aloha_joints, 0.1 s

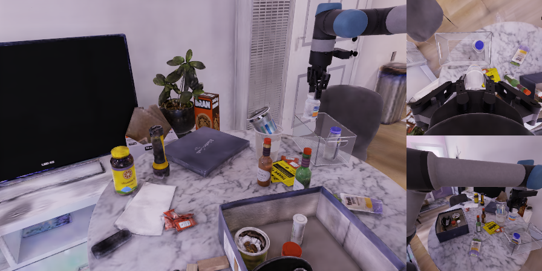R joints -217 -53 61 -98 -90 93, 672 -344 278, 0 0 -100, -76 65 0, 43. Camera 265 604 582, 66 -60 -44, -69 -73 -3
[-3.795, -0.932, 1.063, -1.703, -1.567, 1.626, 0.51]

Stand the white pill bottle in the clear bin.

[-3.854, -0.786, 0.895, -1.679, -1.569, 1.629, 0.04]
